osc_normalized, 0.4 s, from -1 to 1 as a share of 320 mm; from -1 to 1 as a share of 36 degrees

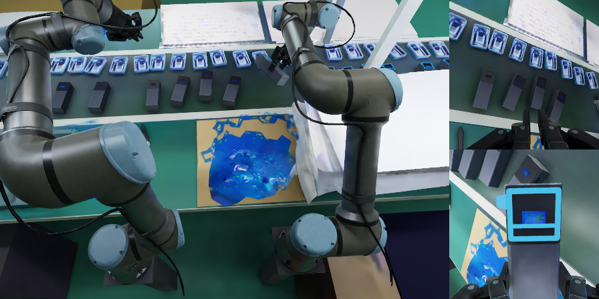R 700 -291 176, -29 49 -82, 41 -71 -57, 56. L 647 225 403, 48 -30 -82, 18 -89 43, 14. Camera -188 -28 1010, 52 -3 -86, -6 -100 0

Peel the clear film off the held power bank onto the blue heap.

[0.000, 0.000, 0.000, 0.000, 0.000, 0.000, 0.63, 0.255, -0.567, -0.203, -0.287, 0.111, 0.057, 0.70]
